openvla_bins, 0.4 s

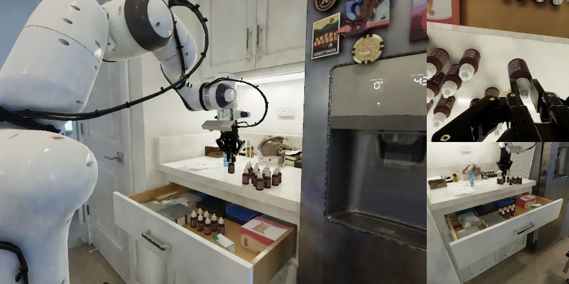R 76 72 945, 10 96 25, -79 -7 61, 19. Camera 278, 0 -99 -12

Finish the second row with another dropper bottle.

98 196 90 128 139 129 0
